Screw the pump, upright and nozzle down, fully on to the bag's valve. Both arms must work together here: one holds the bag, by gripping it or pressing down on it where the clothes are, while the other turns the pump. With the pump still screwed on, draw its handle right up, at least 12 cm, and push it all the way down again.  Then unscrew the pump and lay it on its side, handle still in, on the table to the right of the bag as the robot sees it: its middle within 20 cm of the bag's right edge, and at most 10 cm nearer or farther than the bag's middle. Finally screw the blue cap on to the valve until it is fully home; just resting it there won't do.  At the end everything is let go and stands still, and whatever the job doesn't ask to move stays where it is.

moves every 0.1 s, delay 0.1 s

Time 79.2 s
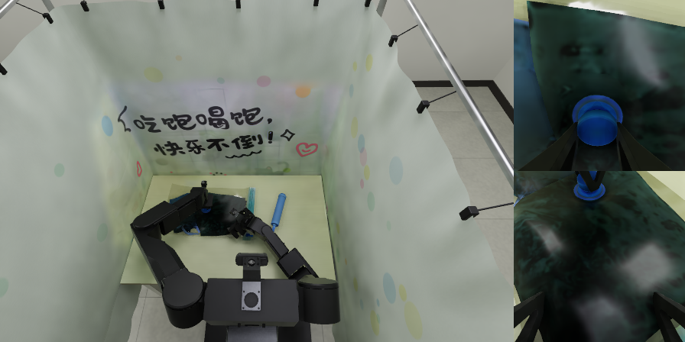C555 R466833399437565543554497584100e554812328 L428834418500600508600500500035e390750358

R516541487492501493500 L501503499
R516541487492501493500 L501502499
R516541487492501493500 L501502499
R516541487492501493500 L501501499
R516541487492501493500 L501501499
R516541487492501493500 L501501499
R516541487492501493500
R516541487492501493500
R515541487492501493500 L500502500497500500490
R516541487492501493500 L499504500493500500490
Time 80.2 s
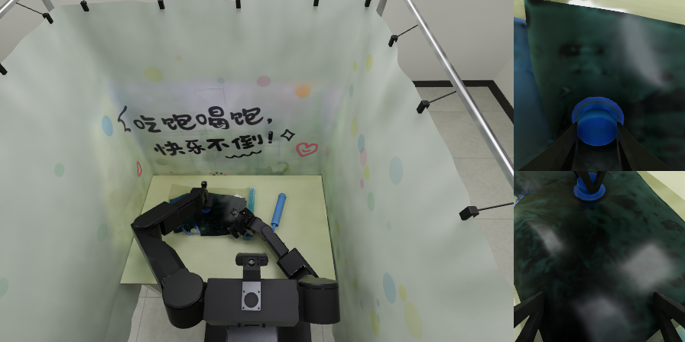C555 R466833399437565543554497584100e554812328 L428835418500600507600500500035e391750359

R515541487492501493500 L500503501494500500490
R516541487492501493500 L500502503496500501490
R515541487492501493500 L500502502498503501490
R516541487492501493500 L501501502500507501490
R515540487492501493500 L500501501501512501490
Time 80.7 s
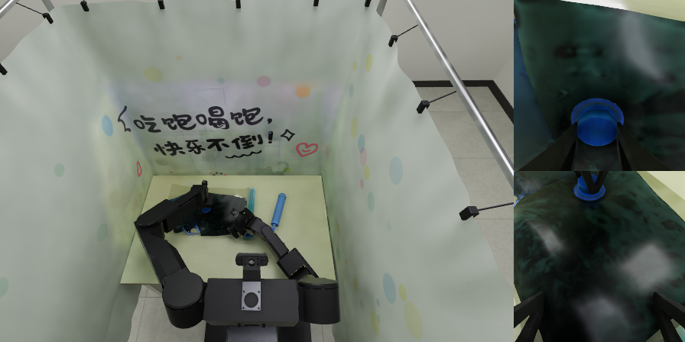C555 R466833399437565543554497584100e554812328 L428835419501600499600499496035e393750360

R515540487492501493500 L499502500501516501490
R515540487492501493500 L497502500500518501490
R515540487492501493500 L497502500500519502490
R515540487492501493500 L496501501501519502490
R515540487492501493500 L497501500501519501490
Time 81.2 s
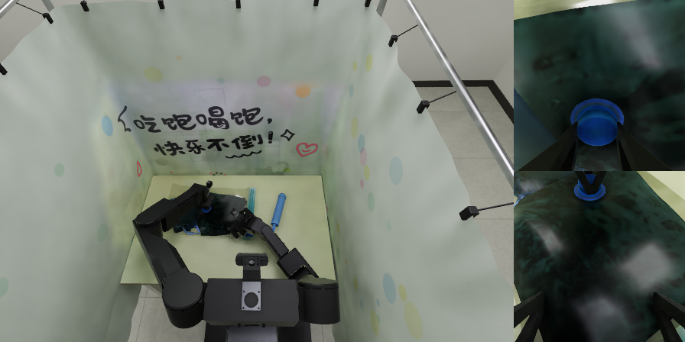C555 R466833399438565543554497584100e554812328 L428835419501600499593499464035e393748361

R515540486492501493500 L497501501501519501490
R515540487492501493500 L497501501501520502490e500500500
R515540486492501493500 L497501501501519502490e501501501
R515540487492501493500 L498503500500518500490
R515540486492501493500 L498502500500519500490
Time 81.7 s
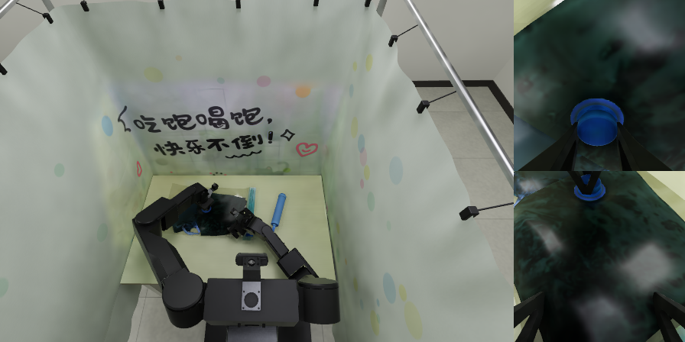C555 R466833399438565543554497584100e555812328 L428835419501600500574499432035e393746361

R515540486492501493500 L497501502500519501490
R515541486492500493500 L497501502500519502490
R515541486492500493500 L497501502500519502490
R515541487492501493500 L498501502501519502490
R515541487492501493500 L498501502501519502490
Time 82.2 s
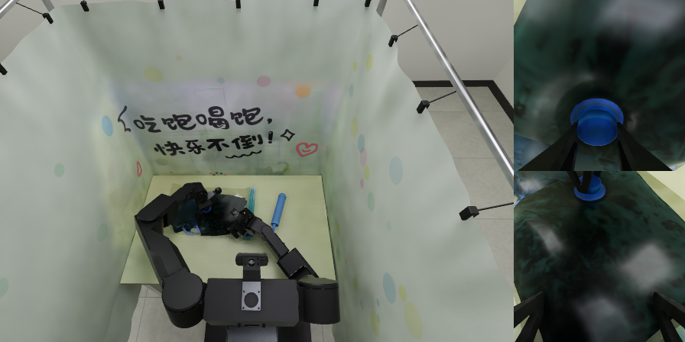C555 R466833399437565543554497584100e555812328 L427835419501600500544500410035e396744364

R515540487492501493500 L498501501500519501490
R515541487492501493500 L499501501500519501490e508499505
R515541487492501493500 L498500502500519502490e507499505
R515541487492501493500 L498500502500518500490
R515541487492501493500 L498500501500518500490
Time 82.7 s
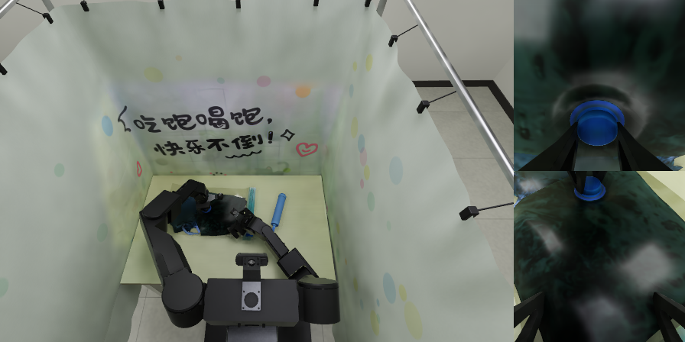C555 R466833399437565543554497584100e555812328 L427836419501600500509500400035e400743367

R515541487492501493500 L499498502500518501490
R515541487492501493500 L499498502500519501490
R515541486492501493500 L500497502501519500490
R515541486492501493500 L499498501501519501490
R515541486492501493500 L499497499500520501490
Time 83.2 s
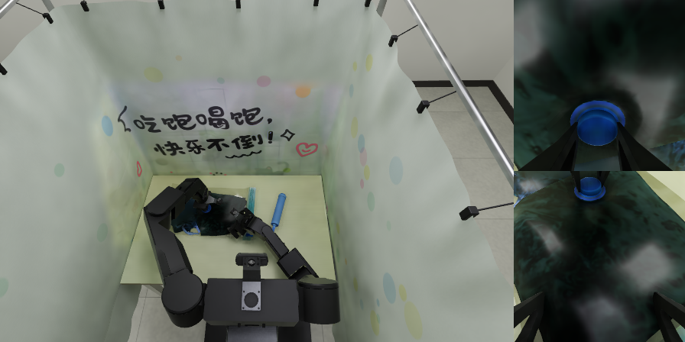C555 R466833399437565543554497584100e555812328 L427836420502600500474501403035e404740369

R515540486492501493500 L499497500500520501490
R515541486492501492500 L499497499500520501490
R515541486492501493500 L499498498500521502490
R515540486492500493500 L499498498500521502490
R515541486492500493500 L499498498500521501490e499494500
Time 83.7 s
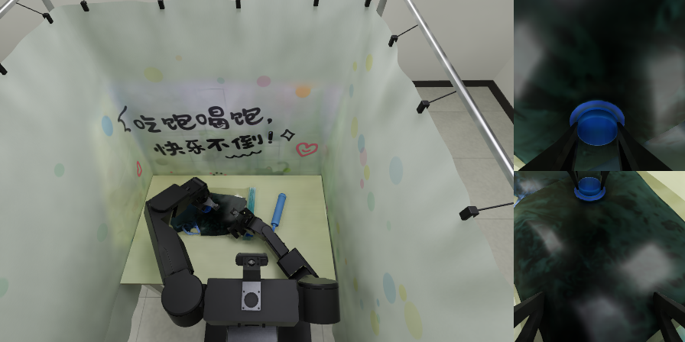C555 R466833399437565543554497584100e555812328 L427836420501600500441500419035e407736371

R515540487492501493500 L499498498500521501490e496496498
R515541487492501492500 L500498497500519499490
R515541487492501493500 L500498498500519499490
R515540487492501493500 L498498497500520501490
R515541487492501492500 L498498497499520501490e492499496
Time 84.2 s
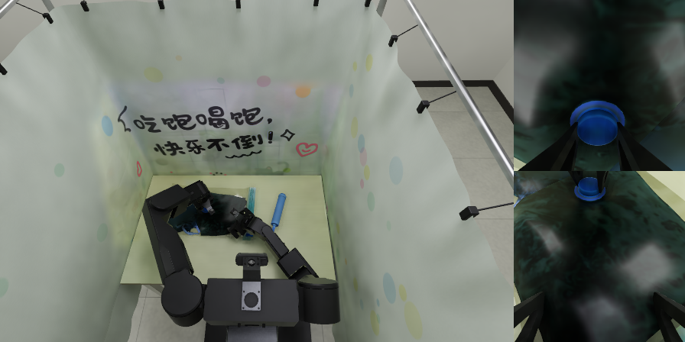C555 R466833399437565543554497584100e555812328 L427836420501600501416501446035e407734371

R515541487492501493500 L498498497499521501490e489503495
R515541486492501493500 L500499497500518498490
R515541486492501492500 L498499497500519499490
R515541486492501492500 L499498498499520500490
R515541486492501493500 L498498498499520501490e490503495
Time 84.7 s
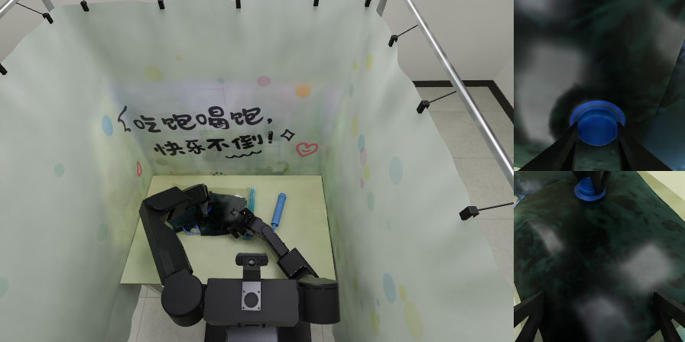C555 R466833399437565543554497584100e555812328 L428836420501600500402501480035e405734370

R515541486492500493500 L498498499500520501490e487506493
R515541486492500492500 L500500500500500500490
R515541487492501493500 L500500500500500500490
R515541487492501493500 L501500500500504499490
R515540487492501493500
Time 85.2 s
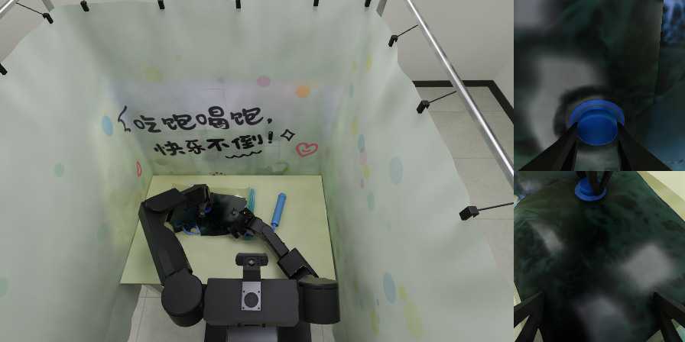C555 R466833399437565543554497584100e555812328 L428836420499600500400499494035e404736369

R515541487492501493500
R515541487492501493500
R515541487492501493500 L500499500500505499490
R515541487492501493500 L500499500500507499490
R515541487492501492500 L500500500500500500490
